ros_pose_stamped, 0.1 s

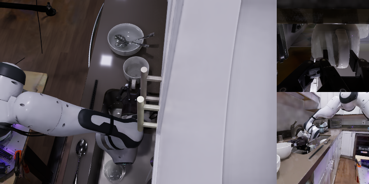R 605 197 59, -1 100 2, -100 -1 2, 40. Camera 697 -439 1135, -6 48 -87, 99 12 0
pose: {position: {x: 0.6049, y: 0.1975, z: 0.0588}, orientation: {x: -0.493, y: 0.496, z: 0.512, w: 0.498}}
gripper: {position: 0.0397}

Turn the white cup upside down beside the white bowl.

pose: {position: {x: 0.6031, y: 0.1980, z: 0.0570}, orientation: {x: -0.495, y: 0.505, z: 0.497, w: 0.502}}
gripper: {position: 0.0400}
